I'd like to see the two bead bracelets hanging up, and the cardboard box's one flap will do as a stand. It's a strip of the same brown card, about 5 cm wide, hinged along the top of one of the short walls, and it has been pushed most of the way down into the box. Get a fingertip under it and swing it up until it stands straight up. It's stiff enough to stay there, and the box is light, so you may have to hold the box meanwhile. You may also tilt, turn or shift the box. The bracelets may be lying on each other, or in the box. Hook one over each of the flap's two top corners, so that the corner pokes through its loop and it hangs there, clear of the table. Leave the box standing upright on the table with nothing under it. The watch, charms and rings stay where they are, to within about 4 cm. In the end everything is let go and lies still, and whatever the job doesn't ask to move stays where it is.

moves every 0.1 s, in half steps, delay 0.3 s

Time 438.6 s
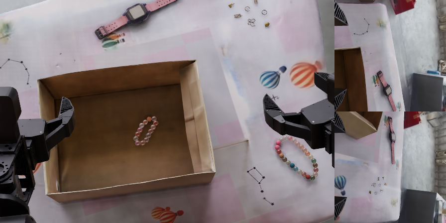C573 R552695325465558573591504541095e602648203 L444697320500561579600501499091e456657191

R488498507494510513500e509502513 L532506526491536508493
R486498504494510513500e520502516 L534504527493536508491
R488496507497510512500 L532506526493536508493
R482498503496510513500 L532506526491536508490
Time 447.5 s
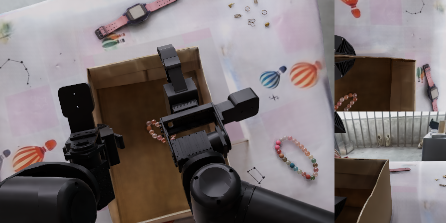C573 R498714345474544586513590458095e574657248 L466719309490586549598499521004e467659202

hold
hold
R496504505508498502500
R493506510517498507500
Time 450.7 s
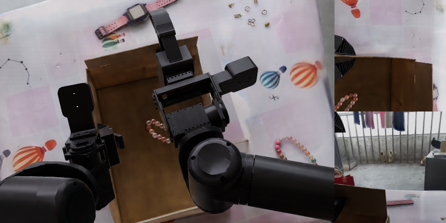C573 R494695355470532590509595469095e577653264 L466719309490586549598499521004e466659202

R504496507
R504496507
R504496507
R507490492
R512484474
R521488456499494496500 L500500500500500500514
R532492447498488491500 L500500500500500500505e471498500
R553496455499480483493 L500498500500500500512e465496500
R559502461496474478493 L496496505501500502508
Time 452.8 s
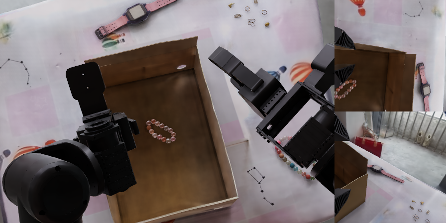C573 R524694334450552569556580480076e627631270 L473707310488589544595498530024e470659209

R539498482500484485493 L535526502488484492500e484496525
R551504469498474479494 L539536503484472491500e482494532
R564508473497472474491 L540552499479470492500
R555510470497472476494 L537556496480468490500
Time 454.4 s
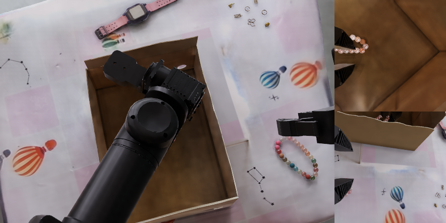C573 R557710309461589523589530533044e644603270 L498735320494599508551496586024e468648241

R518538474497472476493 L486508483492496500500
R519538477497472476494 L493506488494496498500
R516544480499474477494 L494504492
R513548485499478481500e470542510 L495502496e477486516
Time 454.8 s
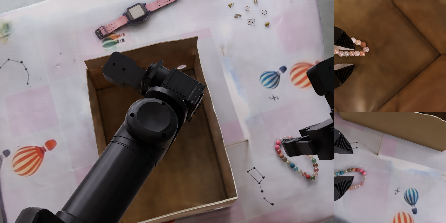C573 R561718302473595514584516551036e640608274 L498735318493600505551499586024e466647242

R510538488498484487500e476536503 Le476486518
R509532492499490489500 L493498502
R507528498500492492500
R506526495498492493500 L501502496
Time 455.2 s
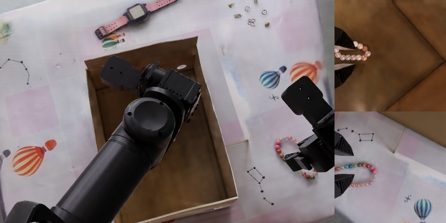C573 R564727298486599508575506565031e635615277 L497736317494600503549500587024e464646243

R505522497498494493500
R501516502502496494500 Le483486516
R503514503502496494500 Le481486515
R504514499499494496500 L495498503
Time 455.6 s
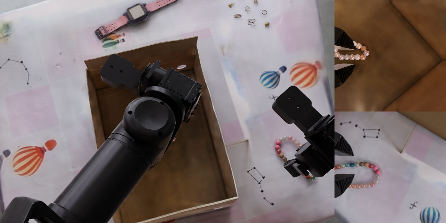C573 R565732296491599506572502570030e631619278 L497736317494600503550500587024e462645244

R504514501501494496500
R504512501 L503502497
R502508501
R502504501 Le491490510
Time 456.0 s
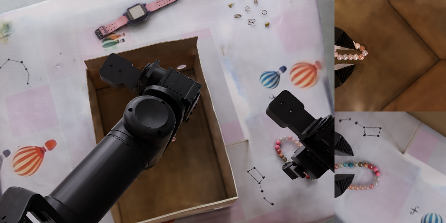C573 R565735296494600506569500572030e629621279 L496736317493600503550500587024e461644246

Le491492508
L497498503
L500500500
hold
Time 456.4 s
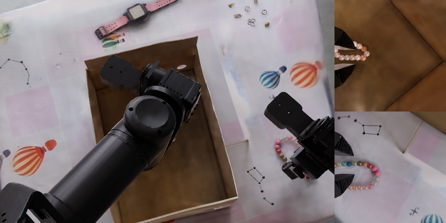C573 R565737296494600506569499573030e628622279 L497736317494600503549501587024e460643246

hold
hold
hold
hold
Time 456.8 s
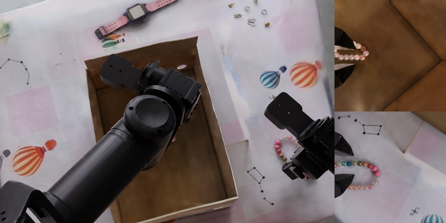C573 R566737296494600506569499573030e628622279 L497736317494600503549501587024e460643247

L502506501
L506510502502498501500
L508512502500496500500
L506510500
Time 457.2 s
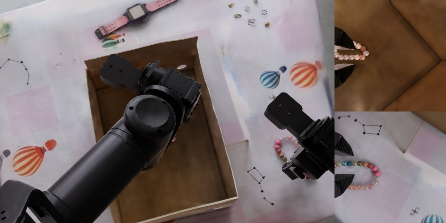C573 R566737296494600506569499573030e628622279 L497736317494600503549500587024e460643247

L502512499
L502514499e500492508
L502508499e495492509
L495502503
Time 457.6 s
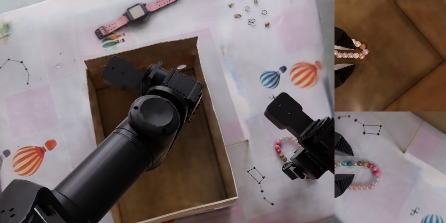C573 R566737296494600506569499573030e628622279 L497738318493600503548500588024e462643248

L498504501
L501508498
L502506499
L502506499
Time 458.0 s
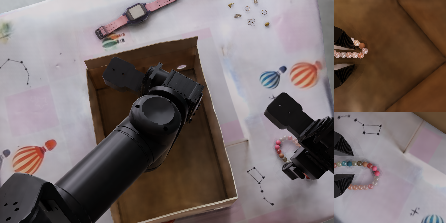C573 R566737296494600506569499573030e628622279 L498739318494600503548500588024e462642249

L501506498
L501506496e496494507
L501506496e496494507
L496506499
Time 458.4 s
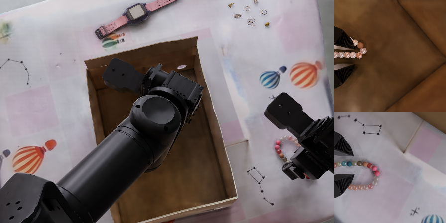C573 R566737296494600506569499573030e628622279 L498740318494600504548500588024e463642249

L500500500
hold
hold
hold
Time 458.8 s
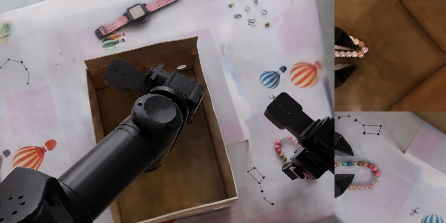C573 R566737296494600506569499573030e628622279 L498741318494600503548500588024e463641250

L500500500500500500482
L500498500500500500482
L500500500500500500487
L501498498
hold
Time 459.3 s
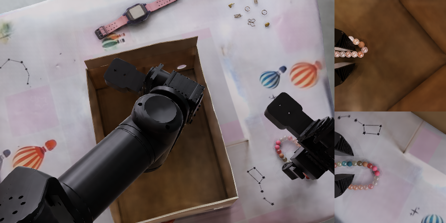C573 R566737296494600506569499573030e628622279 L498741318494600503548500588015e463641250

hold
hold
hold
hold
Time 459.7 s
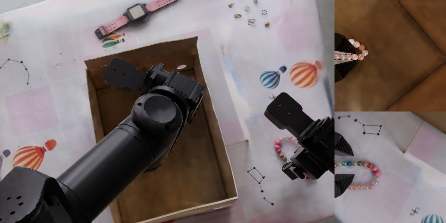C573 R566737296494600506569499573030e628622279 L498740318494600503548500588010e462641250

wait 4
L500486500
L500470500
L501452504508512500500
L500440508516524501500
L498438506518530503500
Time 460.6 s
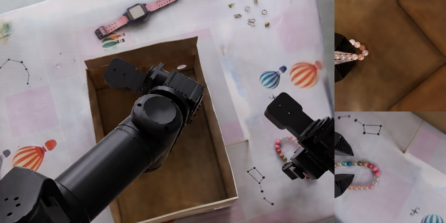C573 R566737296494600506569499573030e628622279 L498738317493600502548501588010e460641250

L499440504520532504500
L499440504520534504500
L498440501520534504500
L499438504520534504500
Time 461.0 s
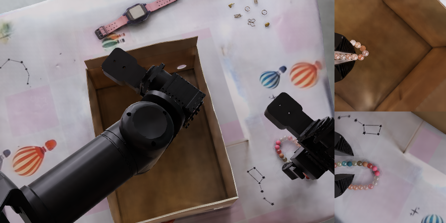C573 R566737296494600506569499573030e628622279 L497727318493599514561493579010e449639247

L499438504520534504500
L496440505520534502500
L494444505520534504500
L486450504522532504500
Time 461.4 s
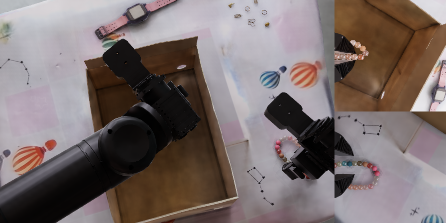C573 R566737296494600506569499573030e628622279 L496715319495595529579486560010e437635245

L486452504522532504500
L476458503519532506500
L476460505520534504500
L465468504520534504500
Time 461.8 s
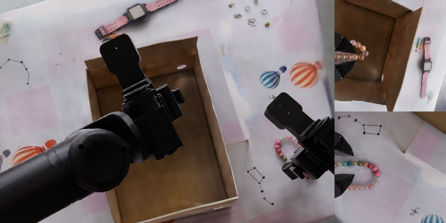C573 R566737296494600506569499573030e628622279 L494704320501590544591481537010e427629242

L462472503519532506500
L455476505519532506500
L453480505519532506500
L442488506519530506500
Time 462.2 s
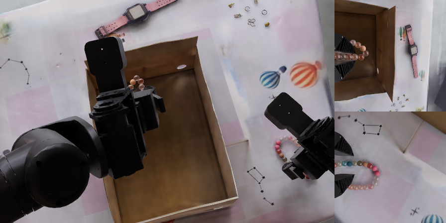C573 R566737296494600506569499573030e628622279 L488697321511582555597480510010e416621236

L443492504518532503500
L436494504517530505500
L433496508519530508500
L436498506519530506500
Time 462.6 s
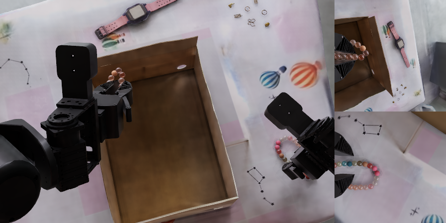C573 R566737296494600506569499573030e628622279 L479693322524574563597483483010e408614229

L436496506517530505500
L437498509517530505500
L438498513519530506500e496502478
L448512527513520504500e506516500
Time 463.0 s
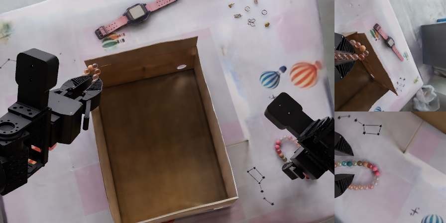C573 R566737296494600506569499573030e628622279 L467691323537566566590490458010e403609221

L459520542508510502500
L486524554504506501500
L500528558
L506516537
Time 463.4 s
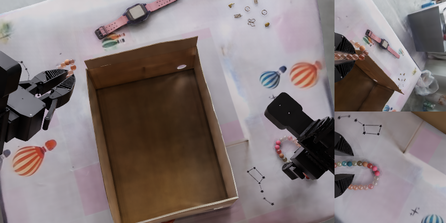C573 R566737296494600506569499573030e628622279 L456692327548559565581499442010e403609219

L515508519
L527504514
L538502513
L531500509
